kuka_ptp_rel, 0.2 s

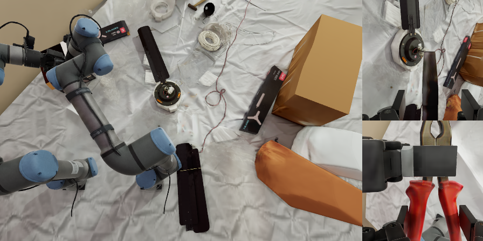R joints -58 -95 -67 -93 128 21, 459 74 527, -17 62 -77, 20 -74 -64, 56. L joints -69 -87 -77 -114 41 8, 519 87 522, 19 -74 -64, 17 -62 77, 60. Camera -15 -449 1318, 30 0 -95, -1 -100 0

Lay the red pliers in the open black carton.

R: PTP_REL {A1 -0.15, A2 0.13, A3 -0.21, A4 0.02, A5 0.08, A6 -0.23}
R: GRIP(14.8)
L: GRIP(59.9)
